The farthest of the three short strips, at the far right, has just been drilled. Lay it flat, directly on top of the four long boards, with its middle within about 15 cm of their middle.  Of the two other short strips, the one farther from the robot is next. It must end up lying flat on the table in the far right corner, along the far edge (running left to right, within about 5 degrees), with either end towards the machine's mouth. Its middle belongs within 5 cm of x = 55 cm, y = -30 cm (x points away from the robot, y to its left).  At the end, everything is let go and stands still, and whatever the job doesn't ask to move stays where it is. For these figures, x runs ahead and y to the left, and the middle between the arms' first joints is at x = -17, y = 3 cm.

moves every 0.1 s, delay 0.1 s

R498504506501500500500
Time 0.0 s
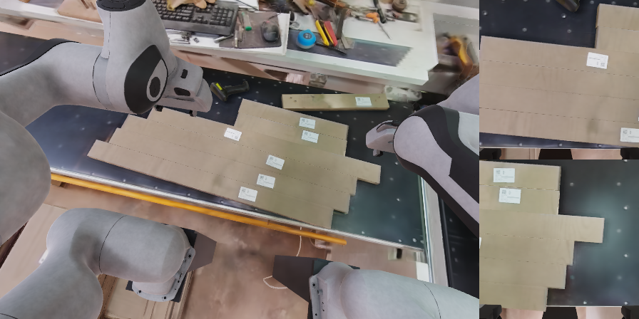C568 R601632304499600500597501478078e574544193 L463629336502600501598498481078e437545222

R496509511503500499500
R490522527506500499500
R483536540509500498500
R476550554511500498500
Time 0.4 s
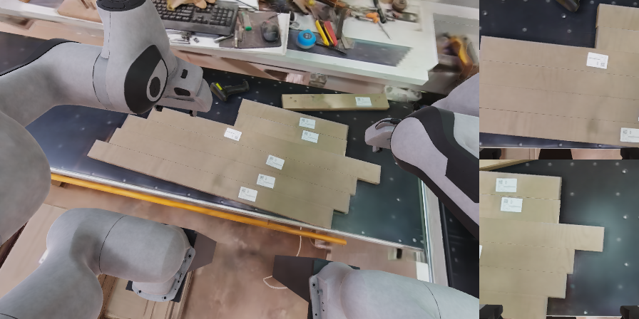C568 R601633310501600508598501478078e575543198 L463629336502600501598498481078e437545222

R472559562511501498500
R470564566512501498500
R471565569512501498500
R472565570512500498500
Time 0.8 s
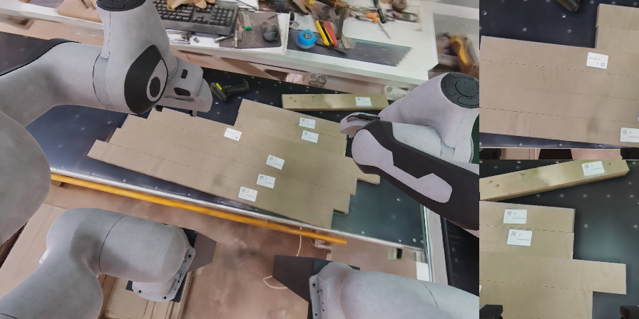C568 R593648328505597525598500479078e579539218 L463629336502600501598498481078e437545222

R474563573512500498500
R480554566510501499500
R487547556508501501500e525523590
R489542555509501501500e516528582
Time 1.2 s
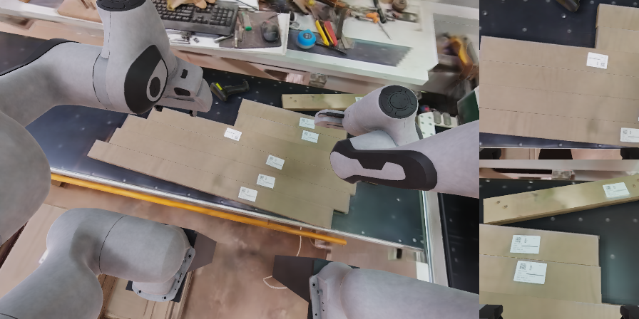C568 R585663347509593537598499479078e583542248 L463629336502600501598498481078e437545222

R492537547508501500500
R491541554507500499500e492536575
R489546562507500498500
R491549568506499498500
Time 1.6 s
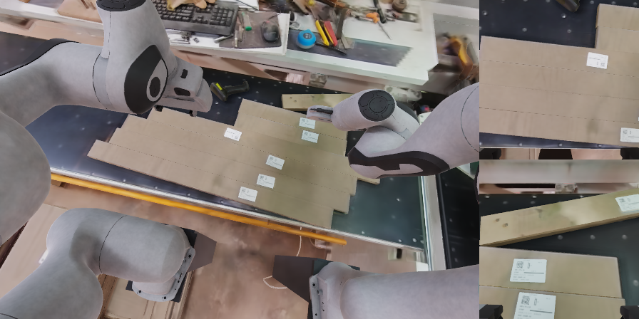C568 R584671358509589544597501478078e584549264 L463629336502600501598498481078e437545222

R495551571505499498500
R501550569503498498500
R506548566
R508538552
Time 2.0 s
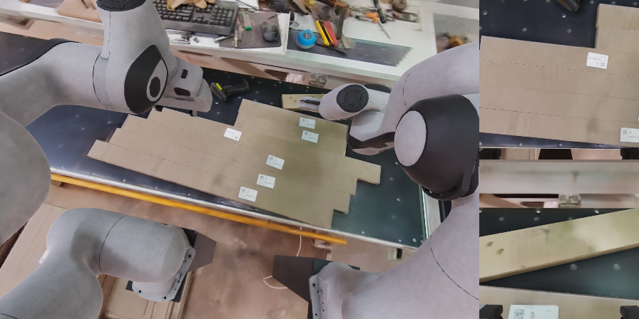C568 R583683376512587548597499477078e580561281 L463629336502600501598498481078e437545222

R508529541
R507518525
R505509515
R502505508
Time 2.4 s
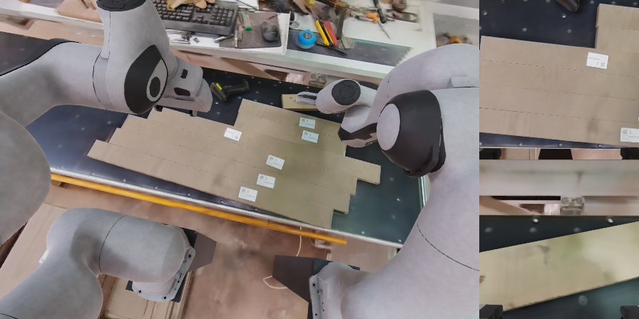C568 R585690386511587548598500478078e582569289 L463629336502600501598498481078e437545222

R500503505
R500504503
R501504502
R502504502
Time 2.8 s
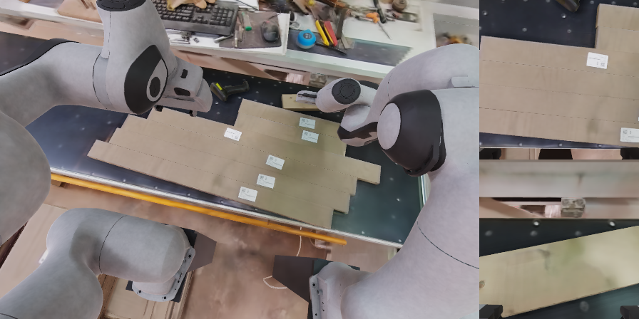C568 R584689386511587548598500479078e583570290 L463629336502600501598498481078e437545222

R502504502
R502503501
R501502501
hold
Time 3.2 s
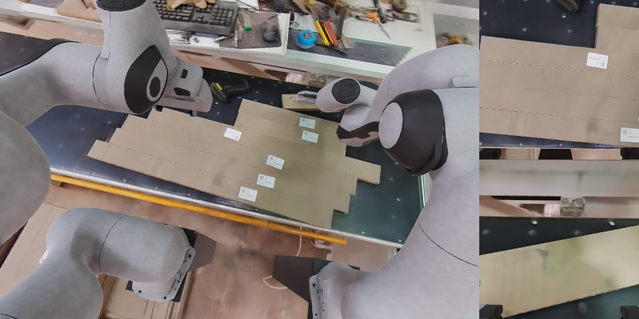C568 R585690386511587548598499479078e584570290 L463629336502600501598498481078e437545222

hold
hold
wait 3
R501501505
R502502511
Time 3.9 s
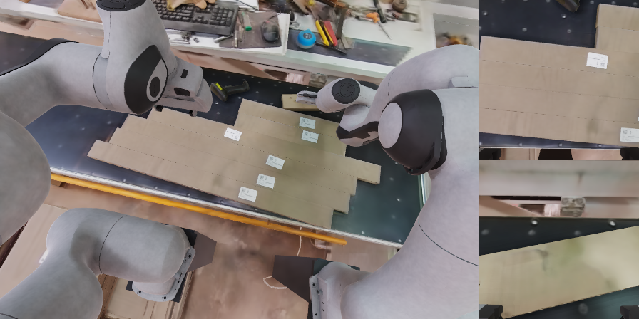C568 R585690387511587548598500479078e584571290 L463629336502600501598498481078e437545222

R505506525
R508510537
R511514547
R512516553
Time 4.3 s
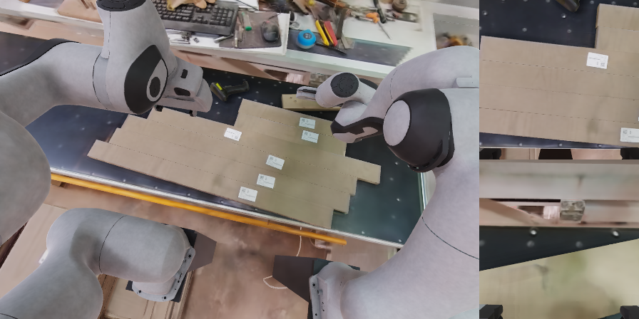C568 R587691395512587547598499479078e589575293 L463629336502600501598498481078e437545222

R512518555
R511518556
R507515546
R504512537
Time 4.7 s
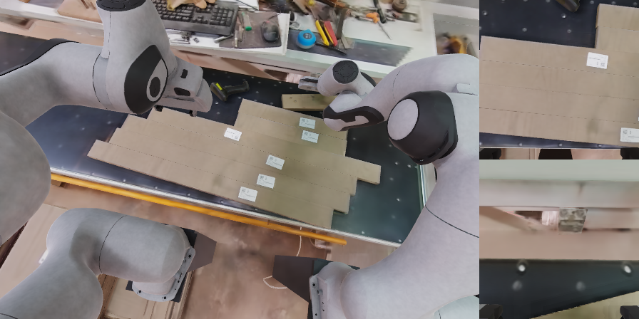C568 R591695409511587547598499478078e596584297 L463629336502600501598498481078e437545222

R501508523
R499505513
R498502507
R498500503
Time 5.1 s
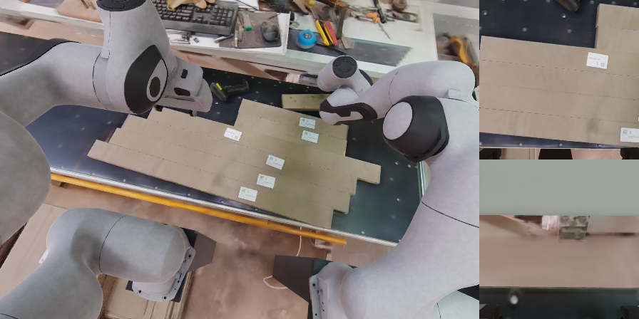C568 R592697415511587548598500478078e598591300 L463629336502600501598498481078e437545222

R498503502
R498507502
R498514501
R498520500
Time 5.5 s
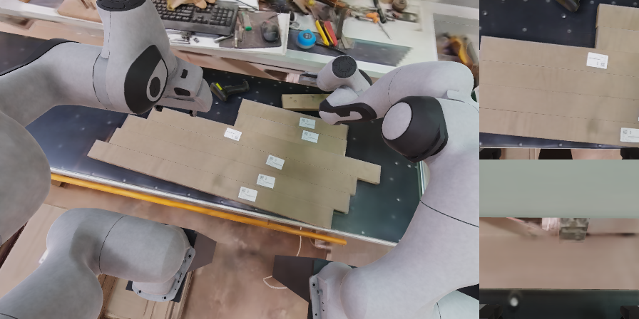C568 R592699414511587548598500478078e598592300 L463629336502600501598498481078e437545222

R497518496
R496512492
R495505487502501499500
R493500481503502499500
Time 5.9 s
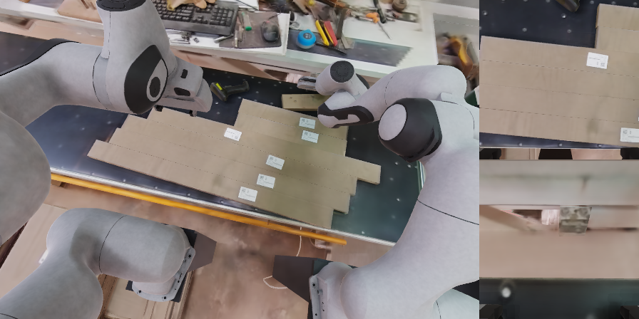C568 R591703413510587547598500478078e596594301 L463629336502600501598498481078e437545222

R491498472502504499500
R490498464501505500500
R491497463499505500500
R493497464499504501500
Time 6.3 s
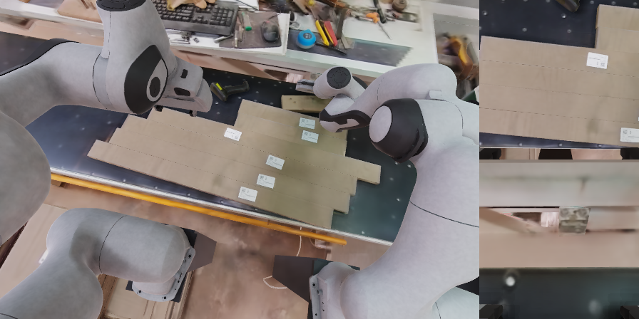C568 R590704409513586549597500476078e592591301 L463629336502600501598498481078e437545222

R495497471499503501500
R497496477
R498489483
R498482486
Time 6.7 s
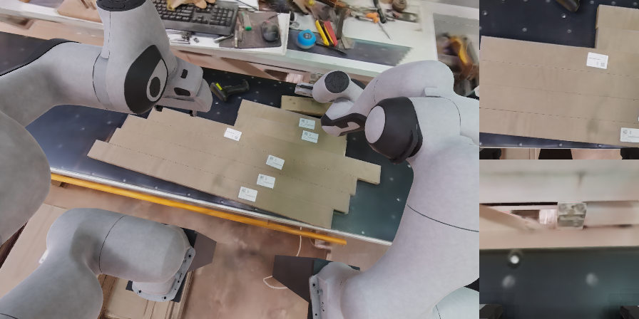C568 R589703406513587548597500475078e590588300 L463629336502600501598498481078e437545222

R502470487498498500500
R505459487497494499500
R516463480493483496500e535465476
R525472472490473494500
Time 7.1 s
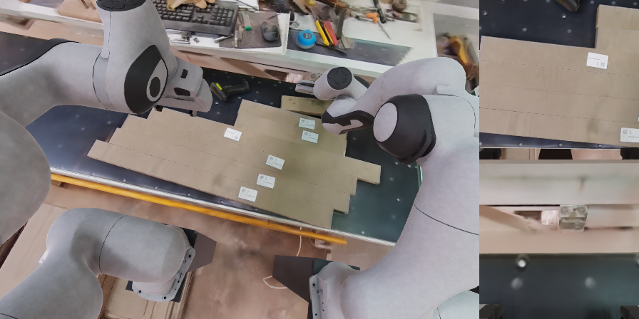C568 R590696406511587548598498481078e596585297 L463629336502600501598498481078e437545222

R531483464488466493500
R532491461487463493500
R530495462487462494500
R527497464487461493500
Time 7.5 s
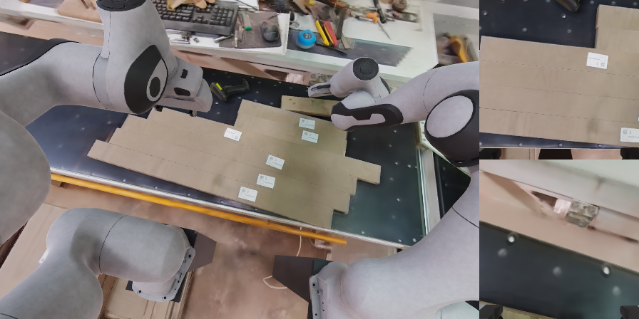C568 R601692399502592539598490518078e611581290 L463629336502600501598498481078e437545222

R524499467487460493500
R522503471487460493500
R521506474487461494500
R522509476487461494500
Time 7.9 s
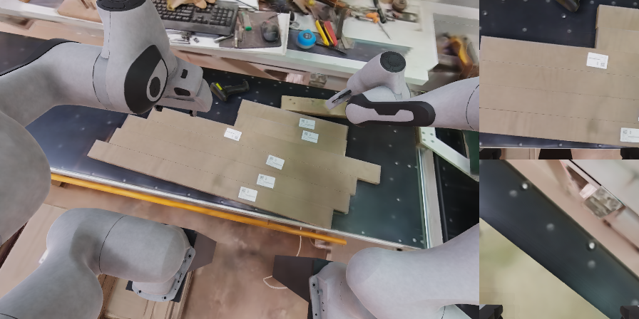C568 R612691390496597523578488562078e626581282 L463629336502600501598498481078e437545222

R524510480487461494500
R526511483487461494500
R526511486488462494500e510511499
R526511488488462494500e506511502
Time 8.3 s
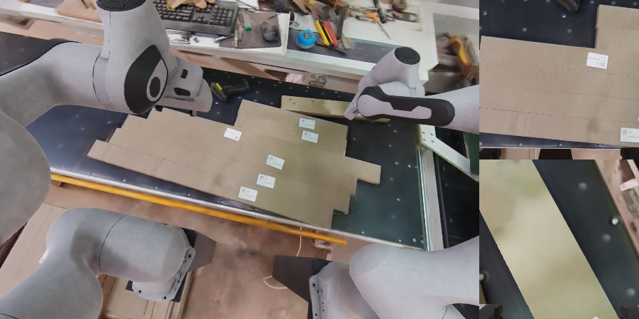C568 R620692385496599510550493586078e631582279 L463629336502600501598498481078e437545222

R521510491490469495500
R515509493492476495500
R507507496495486497500
R502506497497493498500
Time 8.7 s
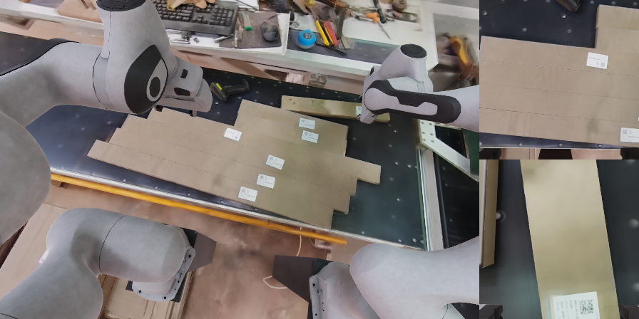C568 R626693383499600501523499597078e632584278 L463629336502600501598498481078e437545222

R499506498498497499500
R498505499
R498505499
R499505499
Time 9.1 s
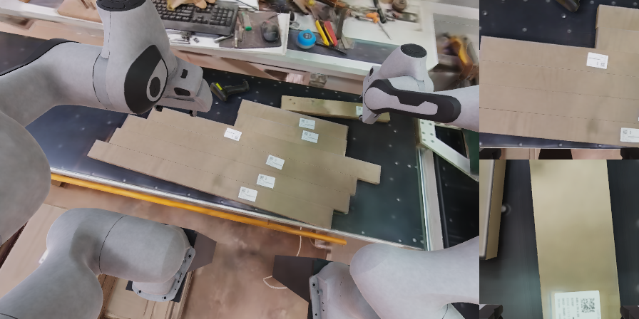C568 R626694382499600500521500598078e632584279 L463629336502600501598498481078e437545222

R499505499
R500504500
R500502501
hold
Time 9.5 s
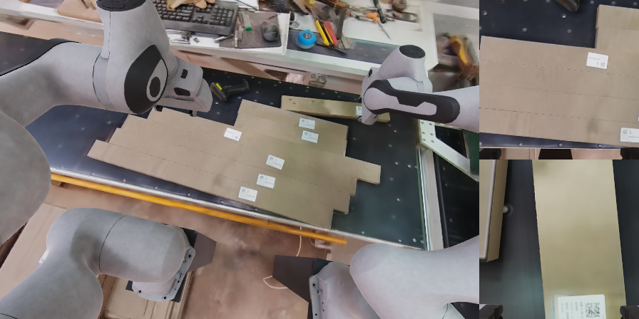C568 R626695382499600499521501598078e632585279 L463629336502600501598498481078e437545222

hold
hold
hold
hold
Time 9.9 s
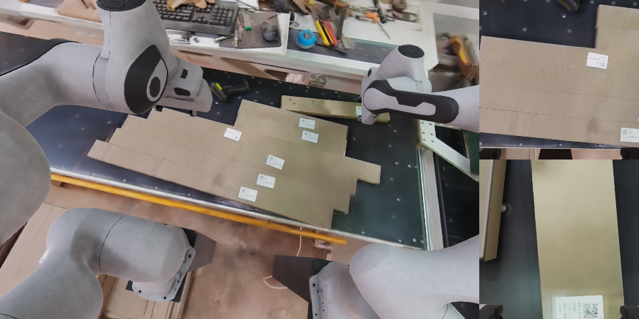C568 R626695382499600500520500598078e632585279 L463629336502600501598498481078e437545222

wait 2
R495500501
R489500502500500499500
R473500507500498499500
R459500510
R448501513500497500500
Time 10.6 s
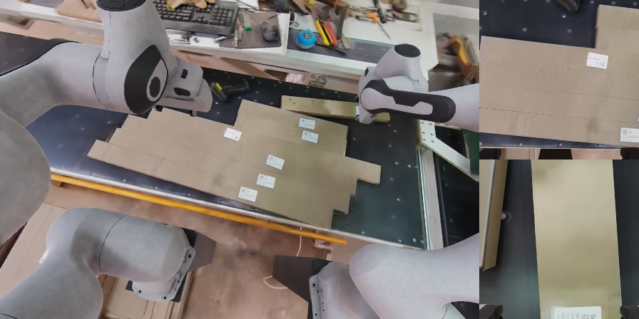C568 R620695384500600500518500598078e630585281 L463629336502600501598498481078e437545222

R444501515
R445501515500497500500
R448501516500497500500
R460501513
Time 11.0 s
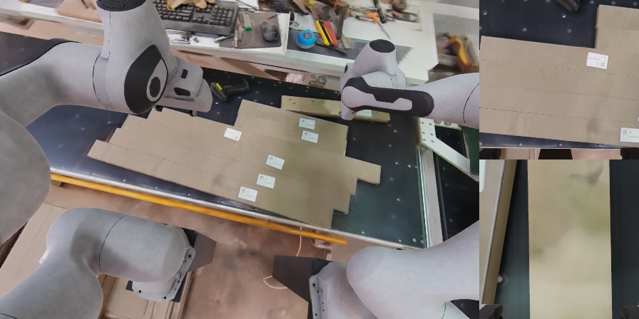C568 R601695389500600500512500599078e623586287 L463629336502600501598498481078e437545222

R471501510e485504511
R486501506e491502506
R496501503
R502501501
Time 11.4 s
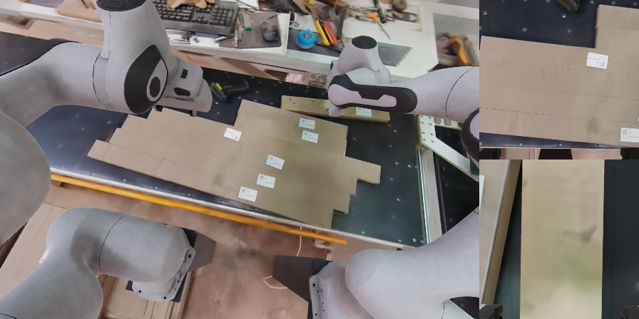C568 R595695391501600500511500599078e620587289 L463629336502600501598498481078e437545222

R503501500
hold
hold
R498500500
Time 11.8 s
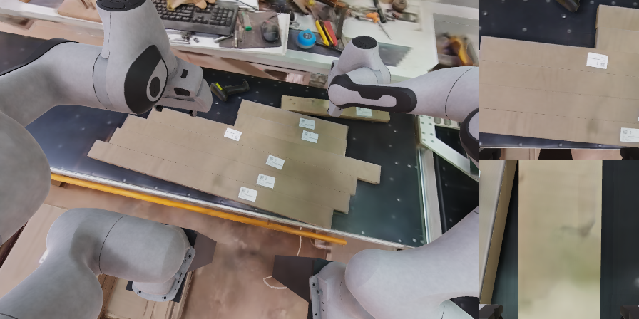C568 R596695391501600500512500599078e620587289 L463629336502600501598498481078e437545222

R498500500
hold
hold
hold
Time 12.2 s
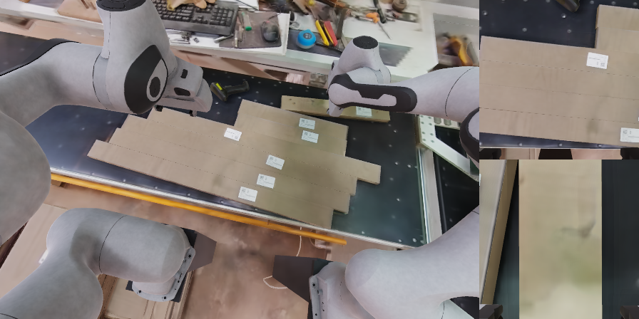C568 R596695391500600499513501599078e620587289 L463629336502600501598498481078e437545222

R500503501
R500506501
R500506500
R500508501
R501509501
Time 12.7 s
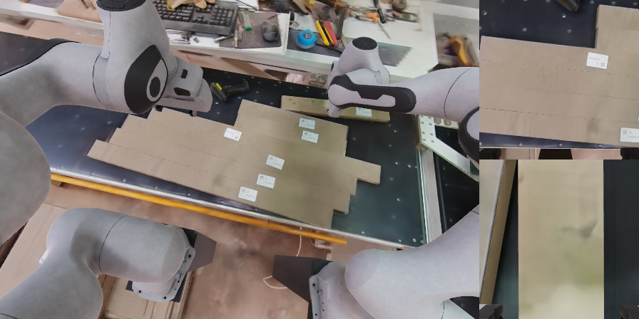C568 R596696391500600499513501599078e620588290 L463629336502600501598498481078e437545222

R501508501
R502509501
R502509502
R501508502
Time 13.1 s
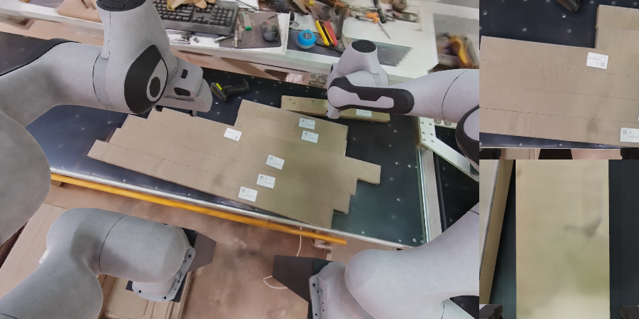C568 R596699390500600499514501599078e620589290 L463629336502600501598498481078e437545222

R501505502
R501503502
R501501502
R501501502
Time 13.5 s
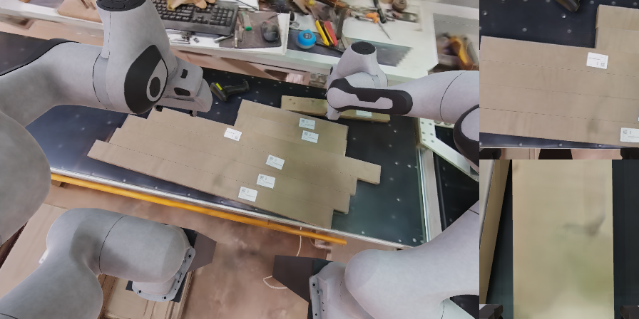C568 R596700391499600499514501599078e620590290 L463629336502600501598498481078e437545222

R501501502
R501501502
R501501501
R501501501
R501504501
R501507500
R500507500
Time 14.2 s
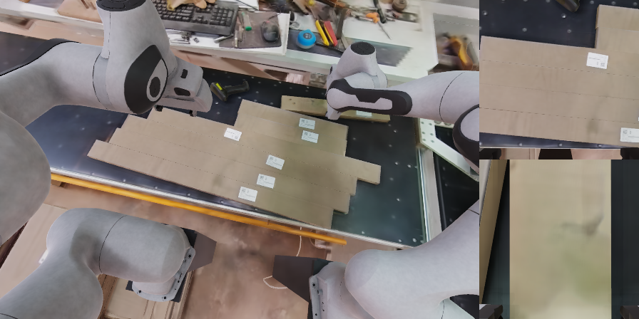C568 R596701391500600500513500599078e620590291 L463629336502600501598498481078e437545222

R500508500
R500508501
R500506501
R500507501
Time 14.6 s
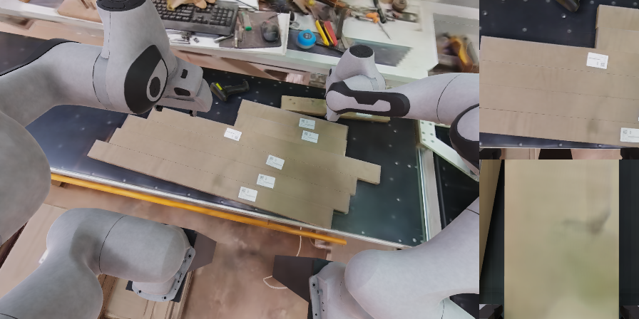C568 R596703391500600500512501599078e620592291 L463629336502600501598498481078e437545222

R500507501
R500506501
R500504501
hold
